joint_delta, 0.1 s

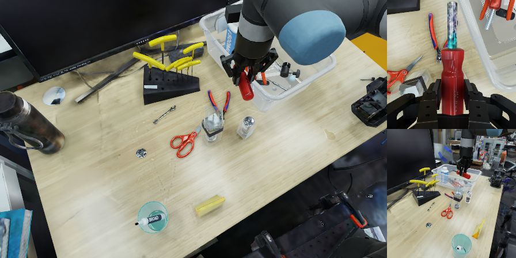R joints -200 -84 105 -111 -90 10, 524 -48 210, 0 -1 -100, -49 -87 0, 26. Camera 292 305 715, 35 -29 -89, -64 -77 -1

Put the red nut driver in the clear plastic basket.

R432533469499500425474
